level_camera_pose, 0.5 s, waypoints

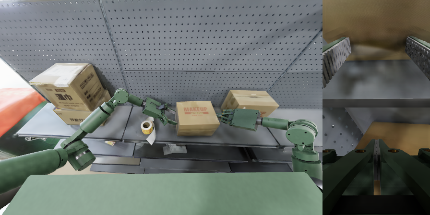R 307 538 424, -57 55 61, -38 48 -79, 0. L 74 548 410, 82 57 -1, -1 0 -100, 77. Base. Head 0 49. Camera 609, -2 74 67, 100 2 0
R577634356443555561462548421000 L519637353582557499499500400077 B500500500 E500500

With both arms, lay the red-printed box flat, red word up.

R578634355443555561462548421000 L517636352582557500500500400076
